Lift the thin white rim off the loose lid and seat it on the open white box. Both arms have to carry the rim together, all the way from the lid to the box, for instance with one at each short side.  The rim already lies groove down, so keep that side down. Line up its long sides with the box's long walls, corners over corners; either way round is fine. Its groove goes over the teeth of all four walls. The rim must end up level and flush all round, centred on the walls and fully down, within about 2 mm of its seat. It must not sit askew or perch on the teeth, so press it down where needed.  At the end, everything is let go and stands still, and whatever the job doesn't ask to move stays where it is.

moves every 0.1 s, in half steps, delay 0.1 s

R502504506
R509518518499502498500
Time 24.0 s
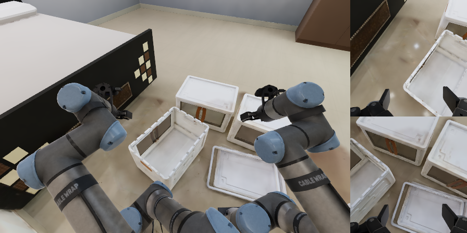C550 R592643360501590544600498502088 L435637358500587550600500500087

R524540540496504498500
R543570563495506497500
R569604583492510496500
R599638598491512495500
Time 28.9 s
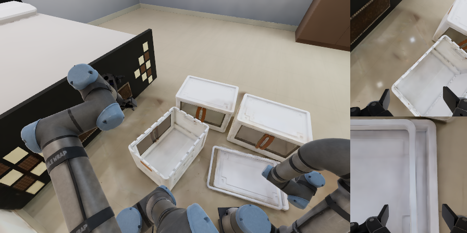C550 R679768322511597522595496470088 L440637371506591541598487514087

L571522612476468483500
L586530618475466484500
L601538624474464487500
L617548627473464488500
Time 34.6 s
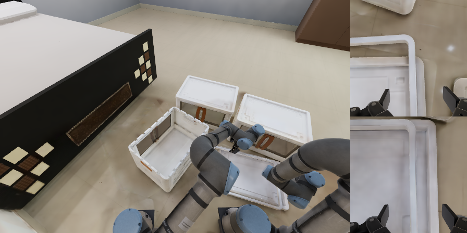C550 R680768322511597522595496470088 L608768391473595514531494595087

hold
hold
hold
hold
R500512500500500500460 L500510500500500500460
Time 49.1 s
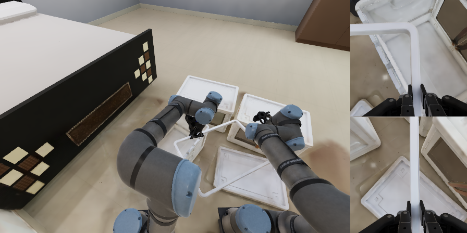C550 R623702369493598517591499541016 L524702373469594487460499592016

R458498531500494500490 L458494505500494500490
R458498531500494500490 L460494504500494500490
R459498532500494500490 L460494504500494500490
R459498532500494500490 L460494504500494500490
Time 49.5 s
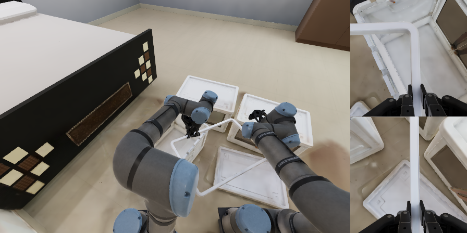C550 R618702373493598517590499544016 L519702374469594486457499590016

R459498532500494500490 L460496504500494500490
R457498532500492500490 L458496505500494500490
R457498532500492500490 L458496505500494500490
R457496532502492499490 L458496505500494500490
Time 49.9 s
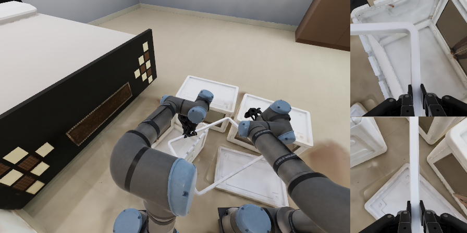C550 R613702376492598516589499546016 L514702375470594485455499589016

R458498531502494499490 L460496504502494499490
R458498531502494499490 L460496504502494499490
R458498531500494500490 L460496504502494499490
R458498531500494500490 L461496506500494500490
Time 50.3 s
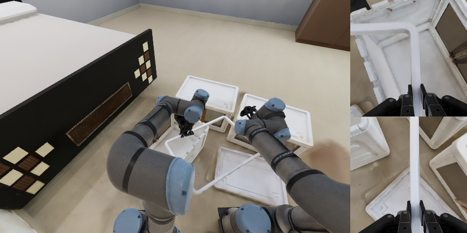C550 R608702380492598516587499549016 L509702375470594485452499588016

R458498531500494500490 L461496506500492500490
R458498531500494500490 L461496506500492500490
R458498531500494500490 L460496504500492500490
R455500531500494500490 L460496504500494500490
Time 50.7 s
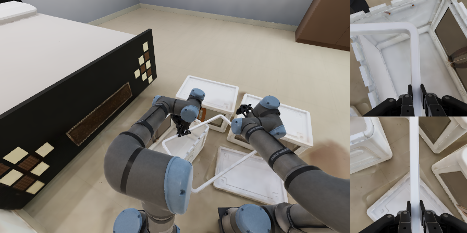C550 R604702383492598516586499551016 L505702376470594484450499587016

R457500529500494500490 L460496504500494500490
R457500529500494500490 L461496506
R458500531501492502490 L461496506500494500490
R458498531501492502490 L461496506500494500490
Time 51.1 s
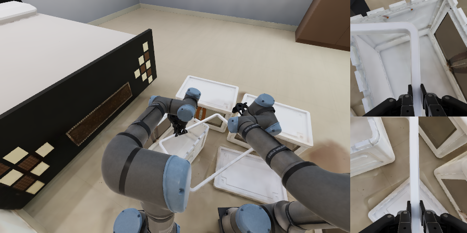C550 R599702386491598516585499553016 L500702377471594483448499585016

R457498532501492502490 L461496506500494500490
R455498531500494500490 L460496504500494500490
R455498531500494500490 L460496504502494499490
R455500531 L460496504502494499490
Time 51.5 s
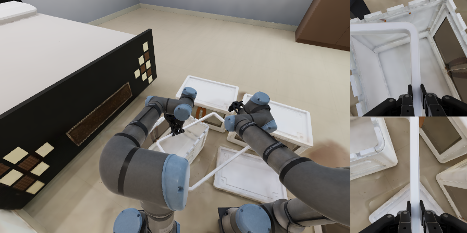C550 R594702390490598516583499556016 L495702378471594482445499584016

R457500529500494500490 L461496506502494499490
R458500528500494500490 L461496506500494500490
R458500528500494500490 L461496506500494500490
R457500529500494500490 L461498506500494500490
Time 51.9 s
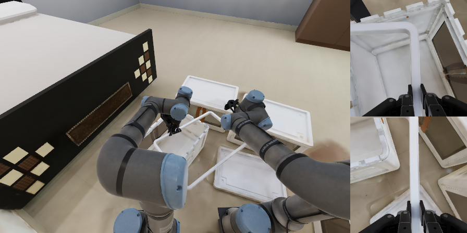C550 R589702393490598516582499557016 L491702378472594482443499582016

R457500529500494500490 L461498506500494500490
R457500529500494500490 L461498506500494500490
R457500529500494500490 L461498506500494500490
R457500529500492500490 L461498503500494500490
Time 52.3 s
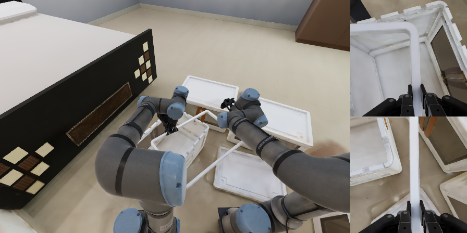C550 R584702397490598515580499559016 L486702379472594481441499581016

R457500529500494500490 L461496503500494500490
R457500529500494500490 L461496503500494500490
R456500528500494500490 L463496504500494500490
R456500528500494500490 L463496504500494500490
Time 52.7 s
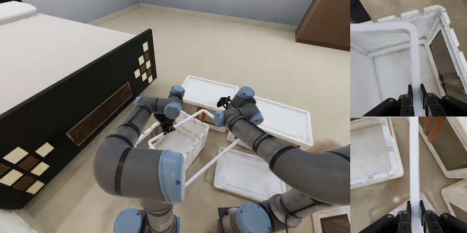C550 R579702400489598515579499562016 L482702380473594480439499579016

R456500528500494500490 L463498504500494500490
R456500528500494500490 L463498504500494500490
R456500528500494500490 L461498506500494500490
R456500528500494500490 L461498506500494500490
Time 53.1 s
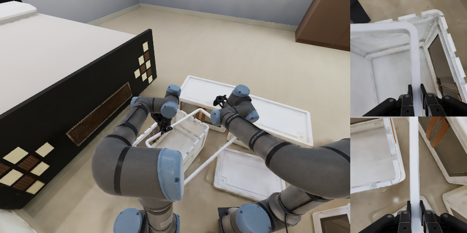C550 R574702403489598515577499563016 L477702381473594479437499578016

R457500526500494500490 L463498504500494500490
R457500526500494500490 L463498504502494499490
R457500526500494500490 L463498504502494499490
R456500528500494500490 L463498504502494499490
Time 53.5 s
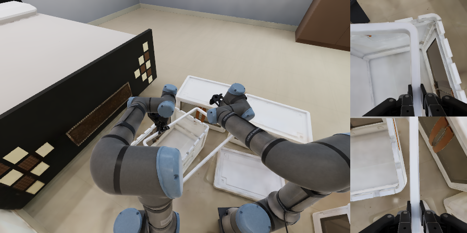C550 R569702406488598515576499565016 L474702381474594479436500576016

R456502528500494500490 L463496504500494500490
R456502528500494500490 L463496504500494500490
R456502528500494500490 L463496504500494500490
R456502528500494500490 L463498504500494500490
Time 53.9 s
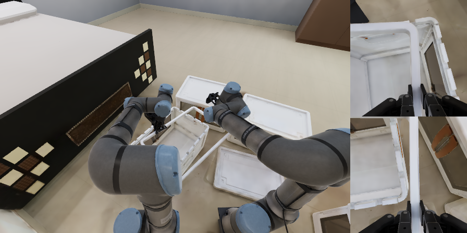C550 R564702409488598514574499567016 L469702382475594478434500575016

R457500526500494500490 L463498504500494500490
R457500526500494500490 L464498506500494500490
R457500526500494500490 L464498506500494500490
R456500528500494500490 L464498506500494500490
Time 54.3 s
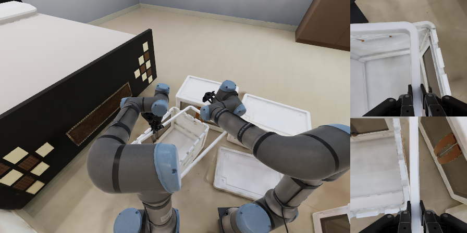C550 R559702413487598514572499569016 L464702383476594477432500573016

R456502528500494500490 L464498506500494500490
R456502528500494500490 L462498507501494502490
R456502528500494500490 L464498506501494502490
R454502526499494498490 L462498507500494500490
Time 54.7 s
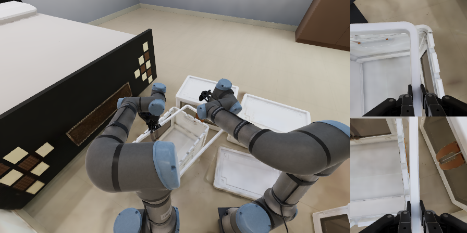C550 R554702415487598514571499571016 L461702384476594477430500571016

R456500525499494498490 L464498506500494500490
R456500525499494498490 L464498506500494500490
R456500525500494500490 L464498506500494500490
R456502525500494500490 L464498506500494500490
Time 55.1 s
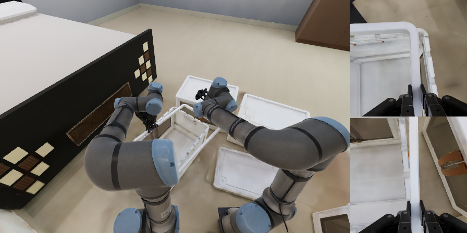C550 R549702419487598513569499573016 L456702384476594476428499569016

R456502525500494500490 L464498506500494500490
R459502525500494500490 L465498505500494500490
R460502524500494500490 L468498505
R463502522500494500490 L471498505500494500490
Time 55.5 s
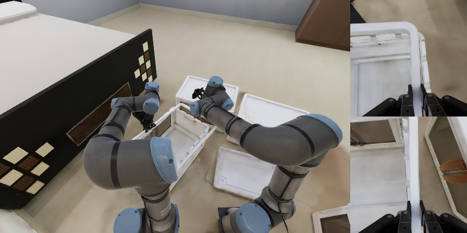C550 R544702422487598513567499574016 L452702385477594476426500568016

R467502519 L473498504
R468500518 L475498504
R471500515500496500490 L477498503
R477500513 L481498502
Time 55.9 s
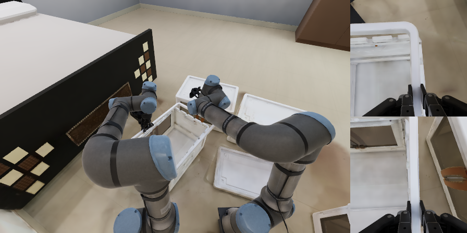C550 R540702424486598513566499576016 L449702386478594475425500566016

R479500512 L484498502500498500490
R480500511500496500490 L484498502
R482500509 L484498502500496500490
R482500509 L486498501
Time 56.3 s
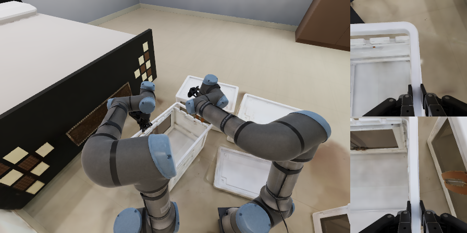C550 R537702426486598513565499576016 L447702386478594475424500565016

R483502508 L487498503
R486502508 L488498502
R486502508 L488498502
R488502507 L490498500
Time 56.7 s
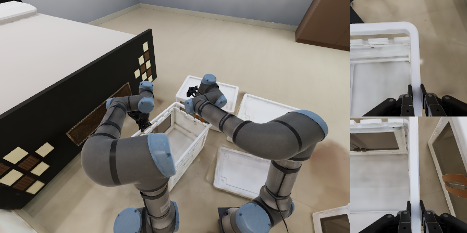C550 R536702427486598513564499577016 L445702386478594475424500565016

R489502506500498500490 L491498502
R489500506 L491498502
R489500506 L493498501501498502490
R491500505 L493498501
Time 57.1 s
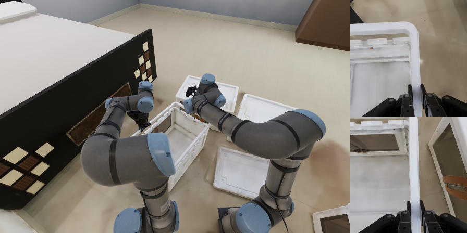C550 R535702427486598512564499577016 L444703386478594475423500564016

R491500505 L493498501
R491500505 L493498501
R491502505 L493498501
R491502505499498498490 L492498499
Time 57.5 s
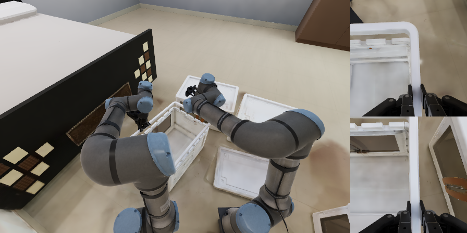C550 R534702428486598513563499577016 L444702387478594475423499564016

R491502505 L493498501
R491502505 L493498501
R491500505 L493498501
R492500503 L494498499
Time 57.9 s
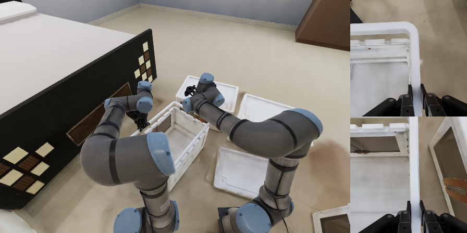C550 R533702428486598512563499578016 L443702387478594475423499564016

R494500502 L497498500
R497500502
hold
hold
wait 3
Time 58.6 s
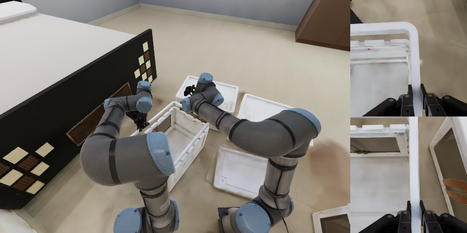C550 R532702429486598512563499578016 L442702387478594475423499564016

hold
R500512500501500502490 L500510500
R500524500504500502490 L500522500503498500490
R500534500 L500532500
R502542499 L500540500
R502542499504500502490 L501542502504498502490
R502540499 L501542502
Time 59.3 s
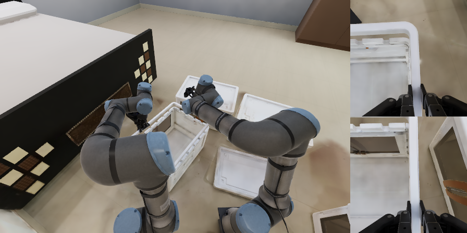C550 R532706429486598513563499578016 L442705387478594476423498563016

R502538499502500503490 L501538502
R502534499 L501536502
R502532499502500503490 L502532499502500503490
R502524499 L502526499
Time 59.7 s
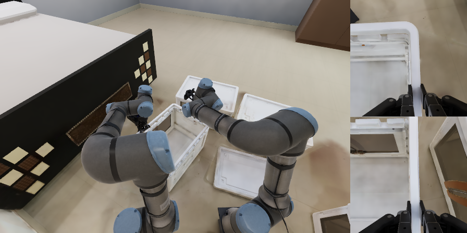C550 R532710429485598515563498578016 L442709387477595477423497563016

R502522499 L502524499
R502520499 L502522499
R502518499 L502522499
R502518499 L502522499
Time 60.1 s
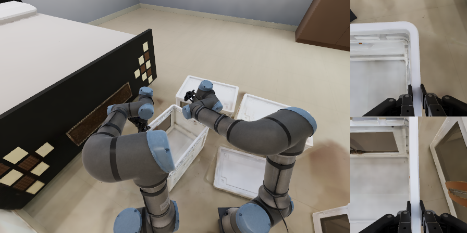C550 R532713429484598515563498578016 L442712387476595478423495563016

R502516499 L502520499
R502516499 L502520499
R502514499 L502518499
R502514499 L502518499
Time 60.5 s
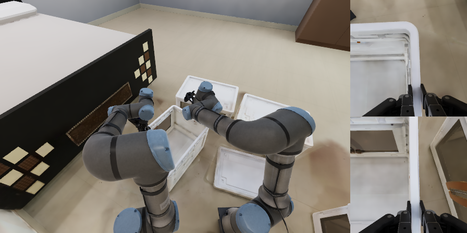C550 R532715429484598516563498578016 L442713387476595478423495563016

R502512499 L502516499
R502512499 L502514499
R502510499 L502514499
R502512499 L502514499
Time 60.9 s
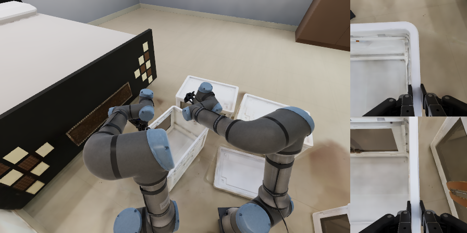C550 R532716429484597516563498578016 L442715387476595478423495563016

R502510499 L503512500
R502510499 L503512500
R502508499 L502510499
R502508499 L502510499
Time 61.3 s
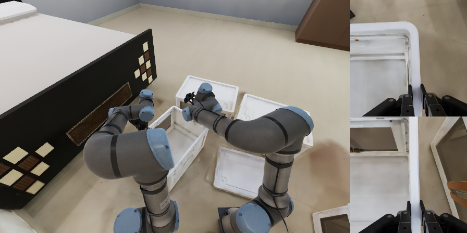C550 R532717429484597516563498578016 L442716387476595478423495563016

R502508499 L502512499
R502508499 L502512499
R502510499 L502512499
R502510499 L502512499
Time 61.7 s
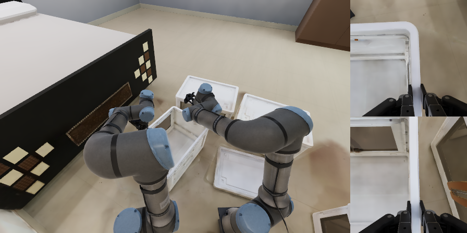C550 R532718429484597516563498578016 L442717387476595478423495563016

R502508499 L502512499
R502506499 L502510499
R502504499 L502508499
L502506499
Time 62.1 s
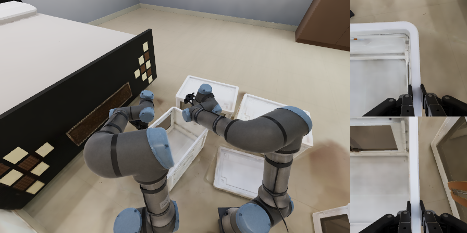C550 R532719429484597516563498578016 L442717387476595478423495563016

L502504499
L502504499
hold
hold
hold
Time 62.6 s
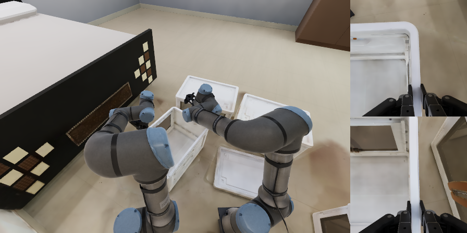C550 R532719429484597516563498578016 L442718387476595478423495563016

hold
R502502499500500500519 L501500502500500500519
R502502499500500500519 L501500502500500500519
R502502499500500500519 L501500502500500500519
R502502499499500498519 L500500500500500500519
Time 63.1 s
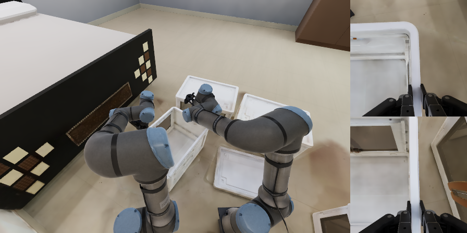C550 R532719429484597516563498578016 L442718387476595478423495563016

R500500500500500500515 L500500500500500500517
hold
R498496501
R498496501
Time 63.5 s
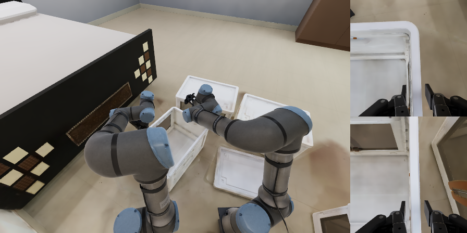C550 R532719429484597515563498578035 L442718387476594478423495563035

R498496501
R498496501
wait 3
R500486500500500500527 L500486500500500500526
R500476500500500500527 L500476500500500500526
R500466500499500498527 L500464500500500500526
R499460498499500498527 L500456503500500500526
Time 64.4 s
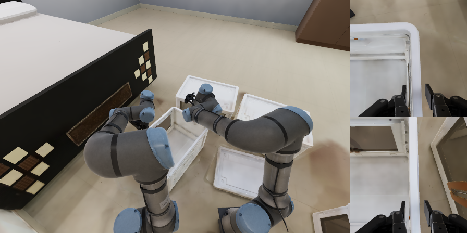C550 R532718429484597516563498578040 L442717387476594478423495563039

R499456498499500498540 L500454503500500500540
R499454498500500500529 L500452503500500500530
R500452497500500500526 L500450503500500500527
R502452499500500500526 L500450500500500500527
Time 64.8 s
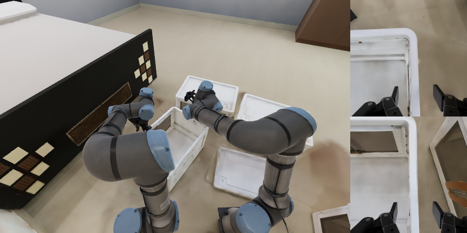C550 R532712429484597516563498578067 L442712387476594478423495563065

R502452499500500500516 L500448500500500500518
R502452499 L500448500
R502452499 L500448500
R502454499 L500452503
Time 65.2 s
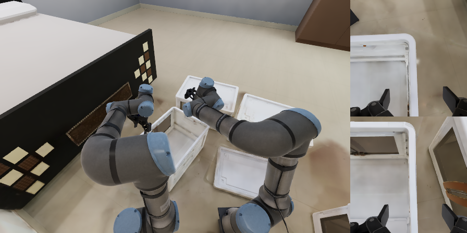C550 R532706429484597516563498578087 L442706387476594478423495563087

R502466499 L500464503
R502478499 L500476503
R502490499 L501486502
R502496499 L500492500
